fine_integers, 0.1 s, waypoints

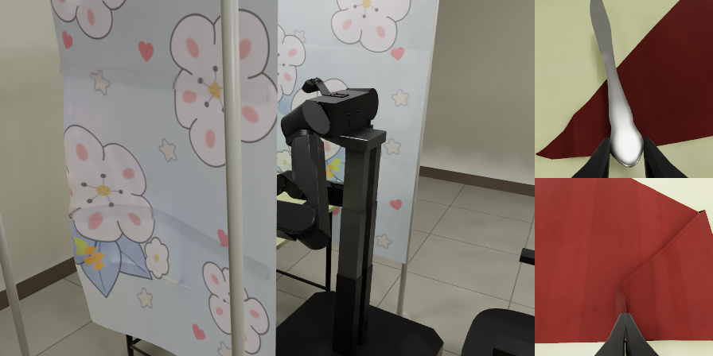R 300 60 66, 75 2 -66, 1 -100 -2, 0. L 281 385 85, 78 -15 -61, -19 -98 0, 25. Camera -757 1456 795, 55 -76 -34, -81 -59 0
29962,5970,6617,-28423,-28,-12918,22,28116,38483,8514,27316,-2613,13534,2487

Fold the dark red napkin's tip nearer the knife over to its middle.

29653,6139,4657,-28714,-151,-12842,0,28102,38483,8517,27299,-2629,13564,0
